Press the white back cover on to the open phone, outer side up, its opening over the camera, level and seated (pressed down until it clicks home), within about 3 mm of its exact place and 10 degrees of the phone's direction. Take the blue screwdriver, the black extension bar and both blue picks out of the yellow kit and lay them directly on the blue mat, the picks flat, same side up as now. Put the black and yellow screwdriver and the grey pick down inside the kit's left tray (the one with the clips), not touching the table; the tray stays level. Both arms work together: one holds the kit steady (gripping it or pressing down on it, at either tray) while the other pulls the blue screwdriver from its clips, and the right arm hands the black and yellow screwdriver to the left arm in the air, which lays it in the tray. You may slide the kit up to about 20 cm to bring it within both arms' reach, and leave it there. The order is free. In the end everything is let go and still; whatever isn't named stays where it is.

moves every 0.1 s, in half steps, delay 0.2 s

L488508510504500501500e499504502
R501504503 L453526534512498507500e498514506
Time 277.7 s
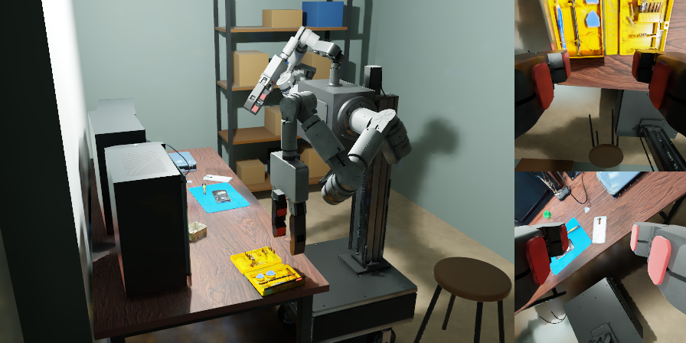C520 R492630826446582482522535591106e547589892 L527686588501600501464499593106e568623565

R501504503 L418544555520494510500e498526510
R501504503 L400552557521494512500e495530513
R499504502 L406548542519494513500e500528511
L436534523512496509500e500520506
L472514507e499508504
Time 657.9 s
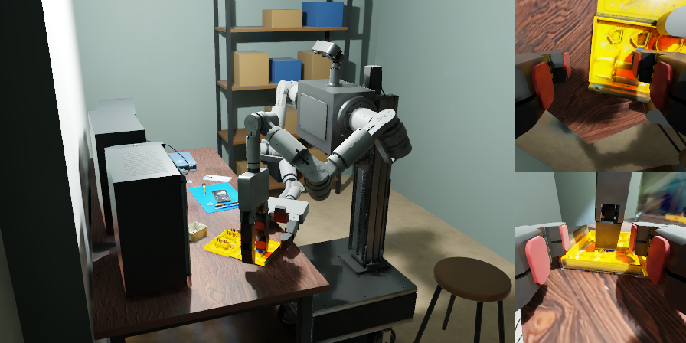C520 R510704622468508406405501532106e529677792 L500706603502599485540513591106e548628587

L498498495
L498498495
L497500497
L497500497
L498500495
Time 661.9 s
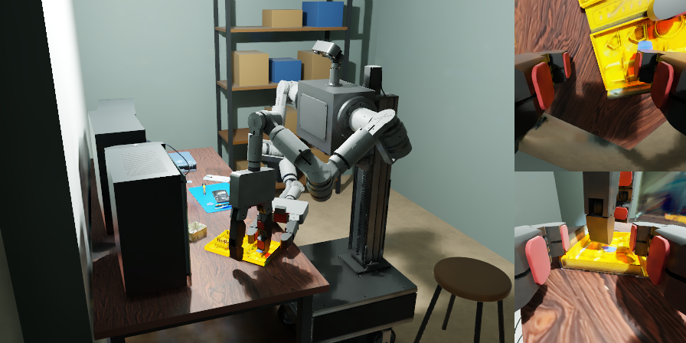C520 R510704622468508406405501532106e529677792 L495704602495599486574513566106e549628585

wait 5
L500502500
L500502500
L502502501
L500504500
L500506500
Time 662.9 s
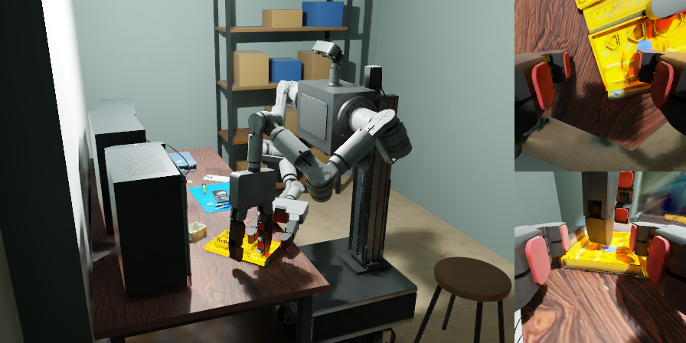C520 R510704622468508406405501532106e529677792 L495705603495599486575513565106e550629585

L500504500
L500504500
hold
L500504500
L500504500
L502504501
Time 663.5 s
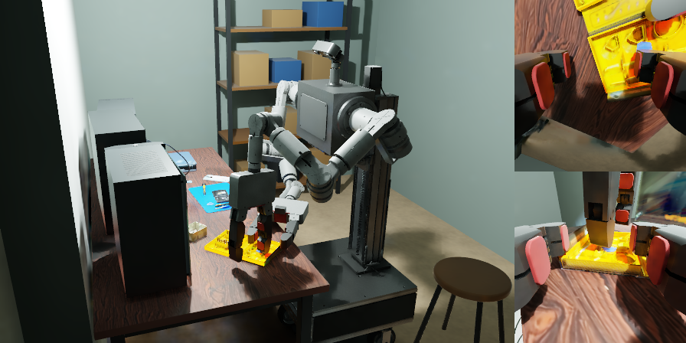C520 R510704622468508406405501532106e529677792 L495706603495599486575513565106e550630585

L500504500
L500500500
hold
hold
L500498500
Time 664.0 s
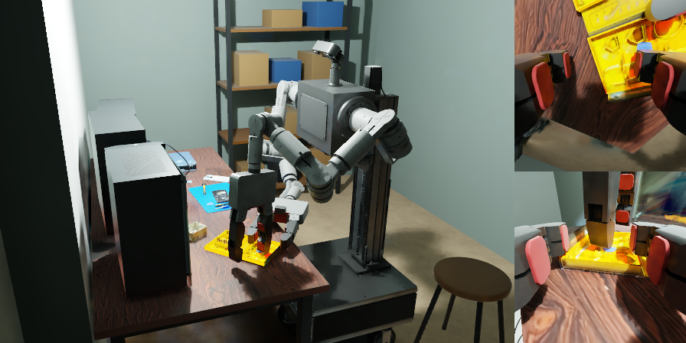C520 R510704622468508406405501532106e529677792 L495706603495599486575513564106e550630585

L499496502
L499496502
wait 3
L508500495500490500500
L514500490500480500500
L512502492500484500500
L514504492500484500500
L512504492500480500500
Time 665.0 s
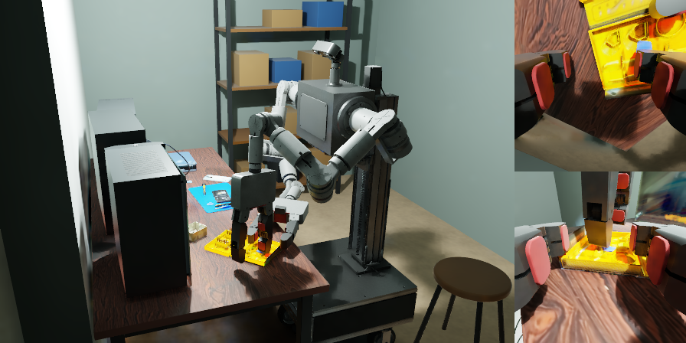C520 R510704622468508406405501532106e529677792 L497706602496599486570513570106e550630585

L512502492500482500500
L509500493500488500500
L508500495500488500500
L508500495500484500500
L508500495500484500500e501490492
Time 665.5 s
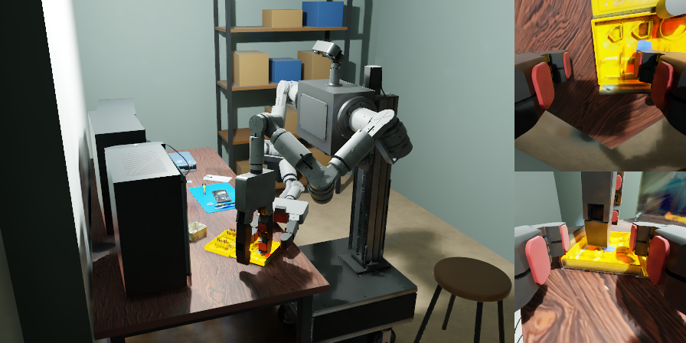C520 R510704622468508406405501532106e529677792 L499706601498599486559513579106e550631585

L507500494500486500500e502486488
L506500496500490500500
L505500498500490500500
L506500496500488500500
L505500498500488500500
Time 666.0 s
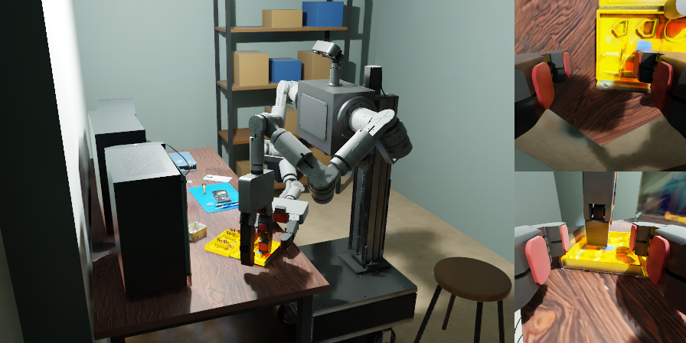C520 R510704622468508406405501532106e529677792 L501706599500599485548513587106e551630584

L505500498500488500500
L506500496500488500500
L503500497500492500500e501488492
L503502499500492500500e500488494
L504500501500488500500
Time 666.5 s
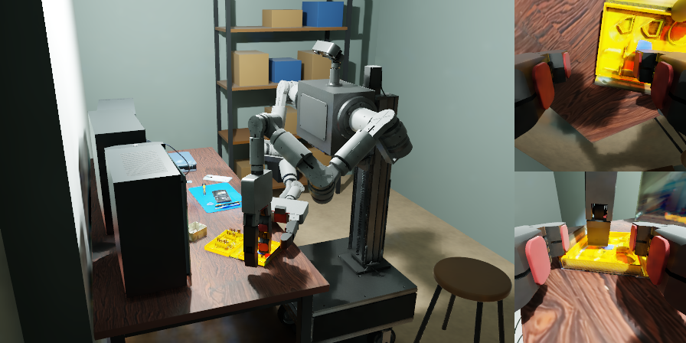C520 R510704622468508406405501532106e529677792 L502706598501599485539513591106e551631584

L506500500500488500500
L504500500500488500500
L504500500500490500500
L504500501500492500500
L503500503500492500500e499490497
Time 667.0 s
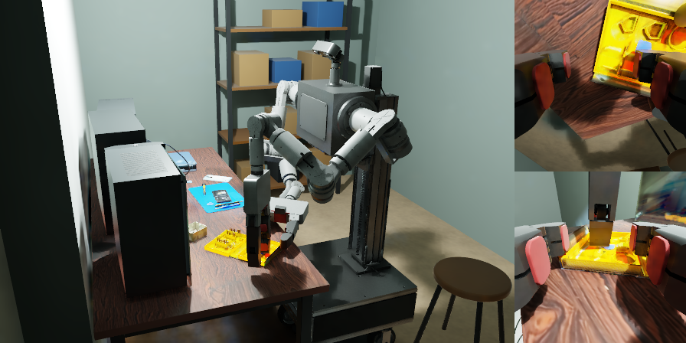C520 R510704622468508406405501532106e529677792 L504706598503599486530513595106e551630584

L503500503500490500500e497490497
L502500505500492500500
hold
hold
hold
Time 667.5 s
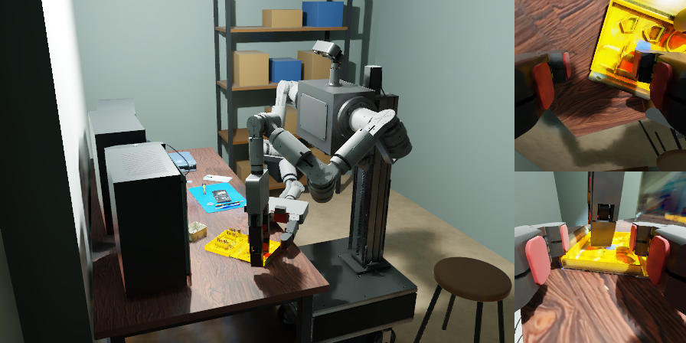C520 R510704622468508406405501532106e529677792 L504706599504599486523513597106e551629584

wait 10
L506500502500492500500
L509500505500486500500
L509500505500486500500
L509500503500488500500
L507500505500490500500
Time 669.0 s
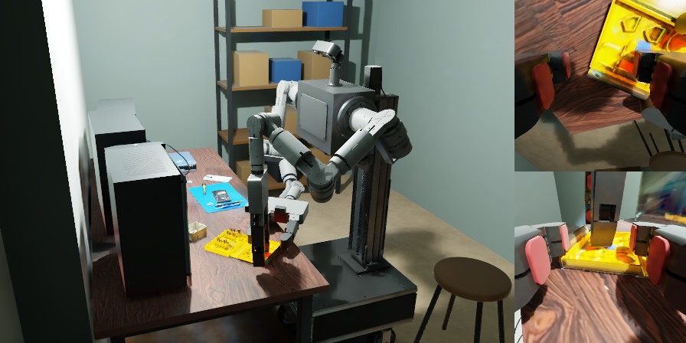C520 R510704622468508406405501532106e529677792 L505706599505599486516514598106e550629584

L507500505500490500500e500490494
L507500505500490500500e502488490
L507500505500492500500
L505500504500494500500
L506500502500494500500
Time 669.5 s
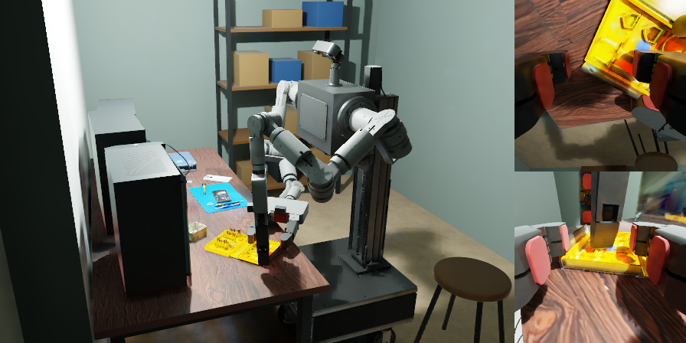C520 R510704622468508406405501532106e529677792 L507706601506599486506513599106e550629584

L504502501
L504504501500496500500
L503502503500494500500
L503500503500492500500
L503500503500492500500e500492496
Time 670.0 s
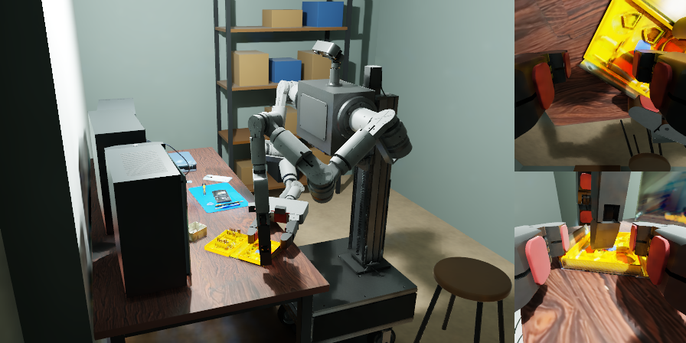C520 R510704622468508406405501532106e529677792 L508706601507599487501513599106e551629584

L503500503501494498500e500490494
L502500505500494500500
L503500503500494500500
L501500503
L499500504
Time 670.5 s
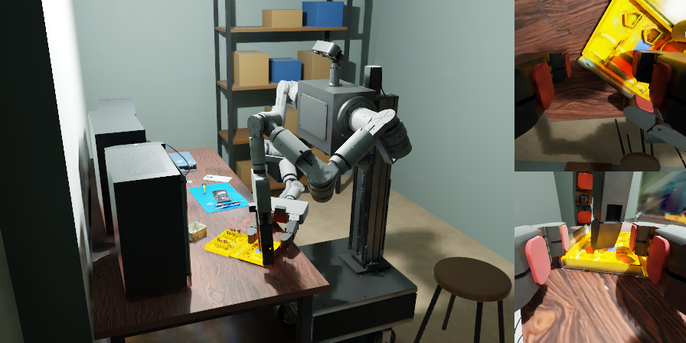C520 R510704622468508406405501532106e529677792 L509706602508599487494513599106e550628584

hold
L497500501
hold
hold
hold
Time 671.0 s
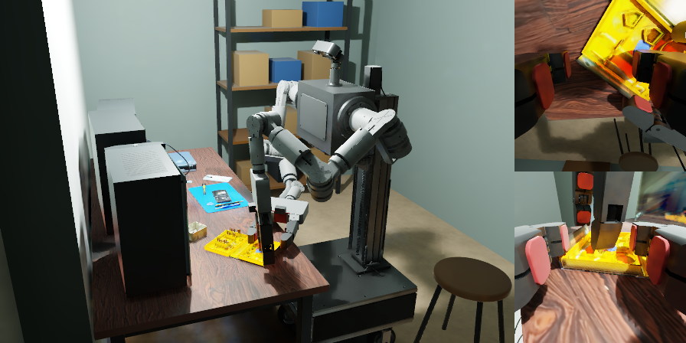C520 R510704622468508406405501532106e529677792 L509706602509599487493514599106e550628584

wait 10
R500502500 L500496500
R499504502 L503492499
L500494496500512500500
R500502500 L495498492500524500500
R500504500 L494500493500520500500
R500504500 L495500496500518500500
L495498496500520500500
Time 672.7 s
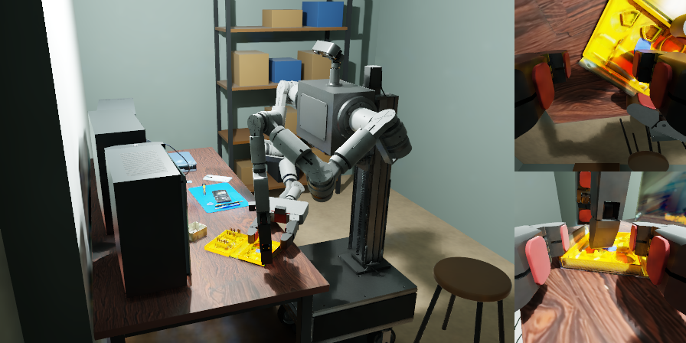C520 R510704622468508406405501532106e529677791 L509705602508599487501513599106e550627584

R500504500 L496498494500520500500
R499504502 L498500495500514500500
L497500497502512501500
R500504500 L497498497503514499500
R500504500 L497498497501514498500
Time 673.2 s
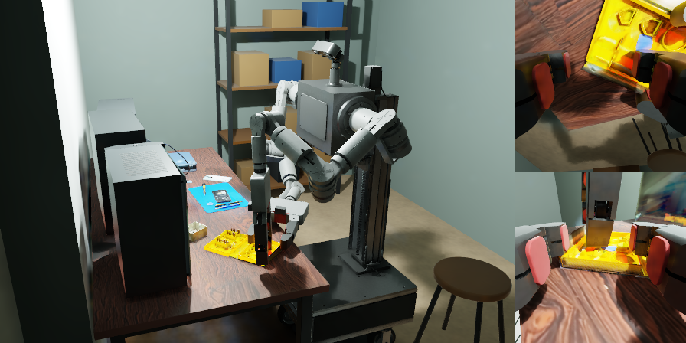C520 R510705622468508406405500532106e529677791 L508705600505599486517513598106e551627582

R500504500 L497500497500514500500
R500504500 L498500495500512500500e502510501
R500504500 L496500494500512500500e501510503
R499504502e511504506 L498500495500512500500
R499504502e511504506 L497498497500512500500
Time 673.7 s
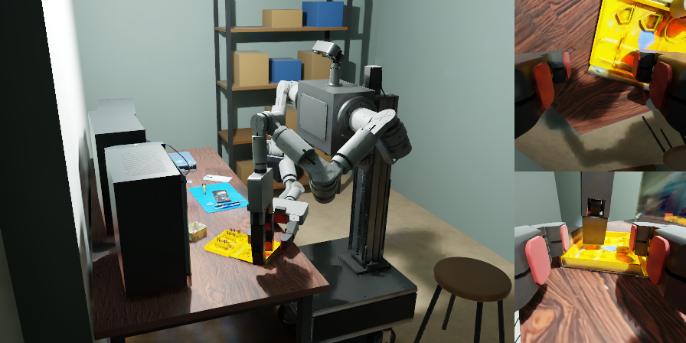C520 R510705622468507406405500532106e529677791 L507705599504599486529513595106e552627581

R500504500 L497500497500512500500
L497500497500512500500
L499500497500510500500
R500504500 L498502499
L500504500
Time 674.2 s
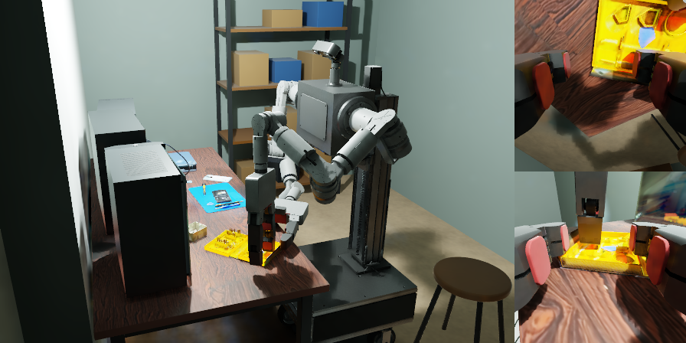C520 R510705622468507406405500532106e530677792 L506705598502599486539512591106e553627580

R502504501
R501504503
R499504502
R500504500
R500504500
hold
R502504501
R500504500
R500504500
hold
R500504500 L500502500
R500504500 L500504500
R502504501 L500500500
R501504503 L500500500
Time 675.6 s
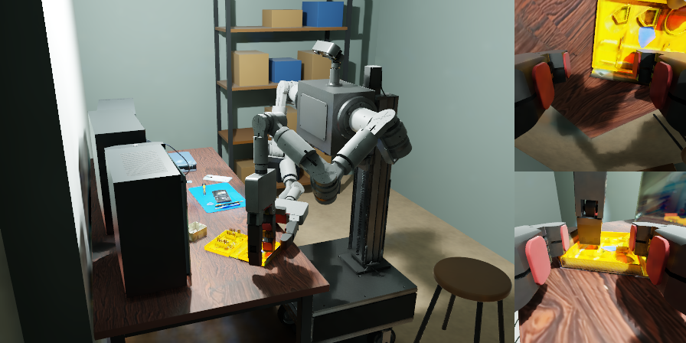C520 R510705622468507406405500532106e530677791 L506705598502599486540512591106e553627580

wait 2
R500504500
R500504500
R500504500 L500502500
R500504500 L500504500
R500504500
R502504501 L500504500
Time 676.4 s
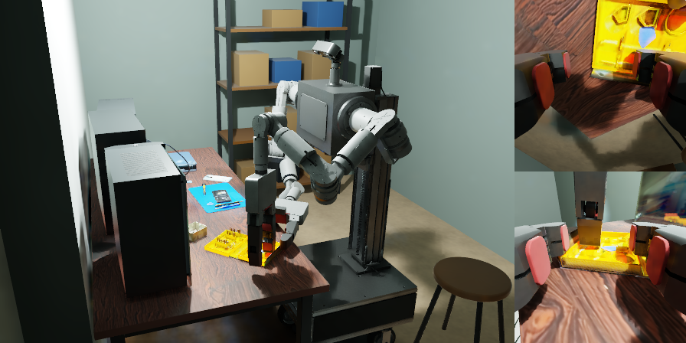C520 R510705622468507406405500532106e530677792 L506706598502599486540512591106e553627580

L500504500
R500504500 L502504501
R500504500 Le500512506
R500504500 L500504500e500512506
R499504502 L500500500
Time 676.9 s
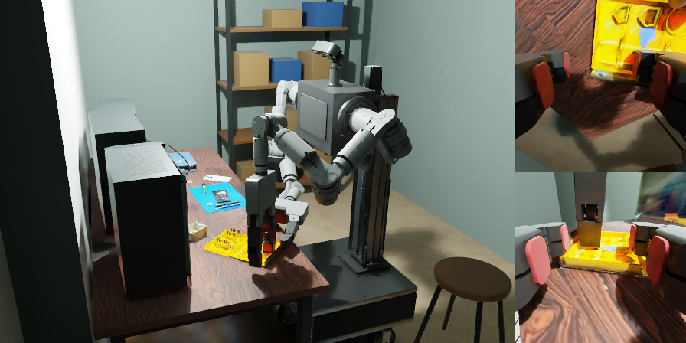C520 R510705622468507406405500532106e530677792 L506706598502599486540512591106e553628580

R502504501 L500500500
R500504500 L500500500
L500498500
R500504500
hold
R499504502
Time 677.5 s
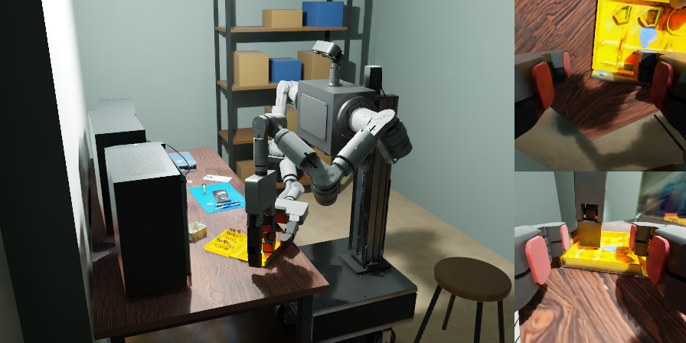C520 R510705622468507406405500532106e530677792 L506706598502599486541512591106e553629580

R501504503
R502504501 L499498502
R500504500 L497498501
L496500500
R500504500 L496500500
L497500501
L497500503
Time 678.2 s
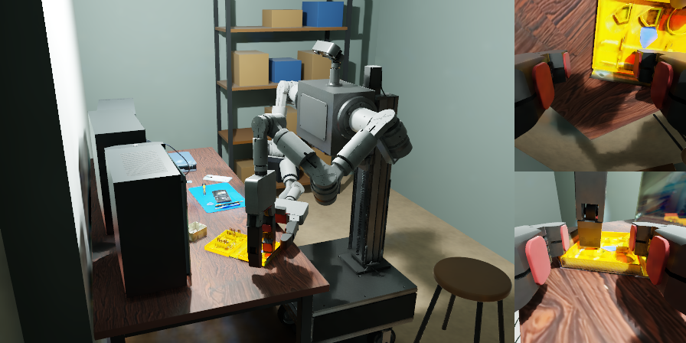C520 R510705622468507406405500532106e530677792 L506706598502599486540512591106e553629581

R500504500 L495500502
R500504500 L495500502
R501504503
R501504503
R500504500
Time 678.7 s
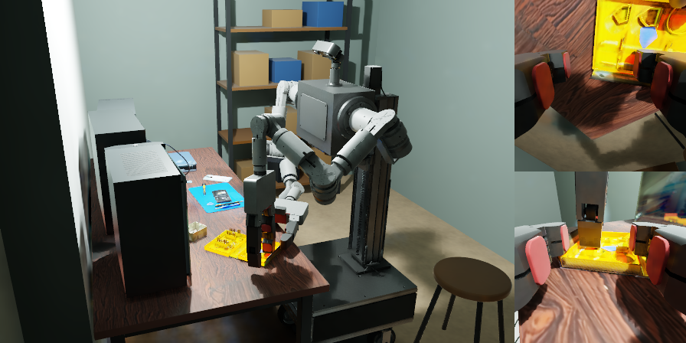C520 R510705622468507406405500532106e530677791 L505706598502599485542512590106e552628581

hold
R502504501
R500504500
hold
R502504501
R502504501
L497500501
R500504500 L497498501
R500504500
R502504501 L497498501
R502504501
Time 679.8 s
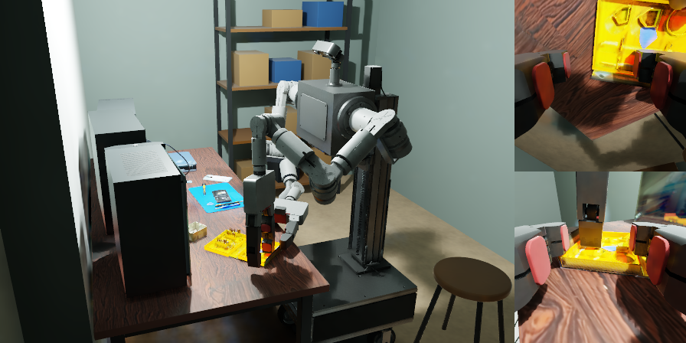C520 R510705622468507406405500532106e530677792 L505706598502599485541512590106e552628581

R500504500 L497498501
R500504500 L497496501
R502504501 L498496499
R502504501 L498496499
R502504501 L497494501
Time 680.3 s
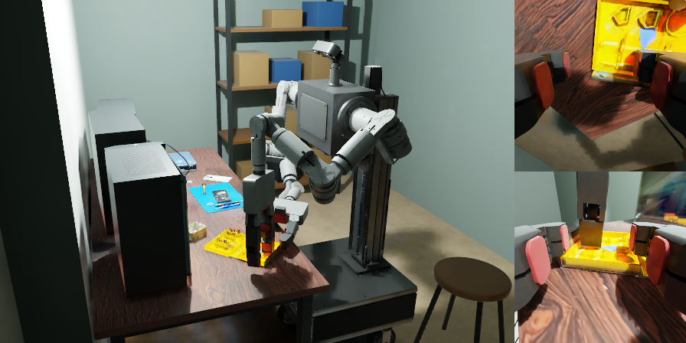C520 R510705622468507406405500532106e530677791 L505706598503599485541512590106e552628582

R502504501 L497494501
L499496502
R500504500 L499496502
R500504500
R502504501
